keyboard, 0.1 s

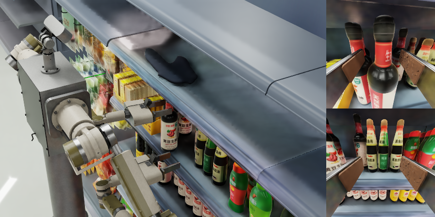R 35 1222 1583, 87 -1 49, 49 -1 -87, 69. L 12 1123 1830, 94 0 34, 34 0 -94, 68. Camera 1343, 0 53 85, 100 0 0

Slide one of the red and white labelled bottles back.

R> x2 L> d2 f1 w1 x1
